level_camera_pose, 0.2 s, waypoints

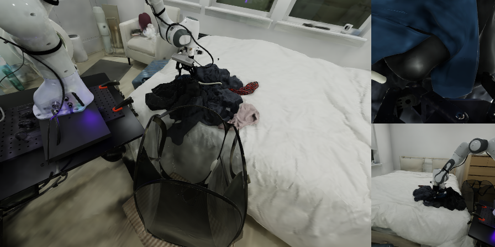R 45 514 895, -1 100 1, -87 -2 49, 88. Camera 638, 7 74 67, 100 -9 0
R511628474499600501413498549088

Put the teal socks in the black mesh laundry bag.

R511629474500600500413500550088
